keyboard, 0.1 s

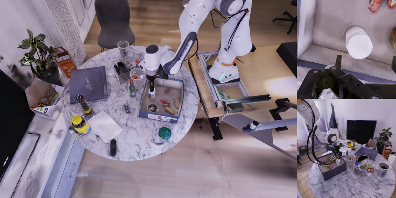R 23 997 727, 0 100 -1, 3 -1 -100, 80. Camera 1136, 0 85 53, 100 0 0

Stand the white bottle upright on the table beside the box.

> f1
